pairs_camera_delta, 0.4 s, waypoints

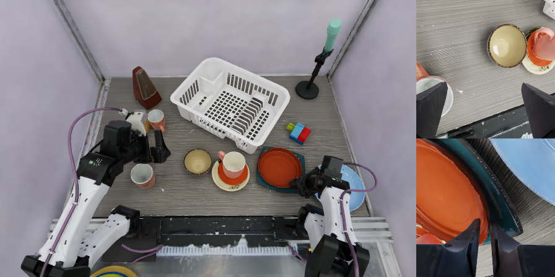R 327 174 966, -7 6 100, 41 91 -2, 14. L -173 42 832, 37 -24 90, 92 1 -38, 89. Camera 966, -2 -50 -87

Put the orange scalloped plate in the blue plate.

R: position x=+1 y=+2 z=+3 rotation rx=-0.4 ry=+0.7 rz=+0.2 grip=-14 | L: position x=+0 y=+0 z=+0
